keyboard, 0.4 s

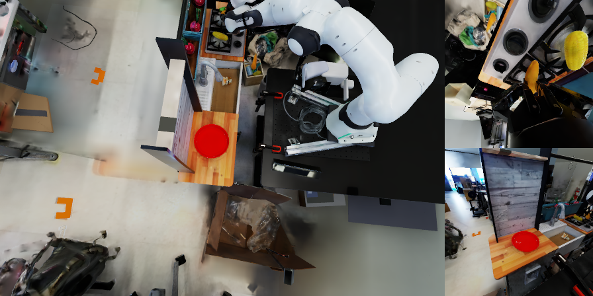R 49 1072 986, -24 90 37, -85 -1 -52, 23. Camera 1144, 2 98 21, 100 -2 0

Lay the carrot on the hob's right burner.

> f7 z33
